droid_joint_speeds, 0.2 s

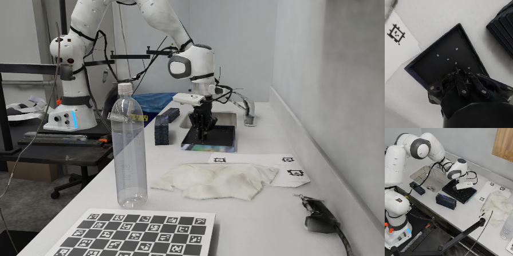R joints 5 29 -17 -123 18 151 -76, 552 -123 20, 0 0 -100, -78 63 0, 17. Camera 635 -1264 387, -10 95 -28, 99 11 -1

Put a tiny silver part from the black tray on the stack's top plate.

[0.00, 0.00, 0.00, 0.00, 0.00, 0.00, 0.00, 1.00]
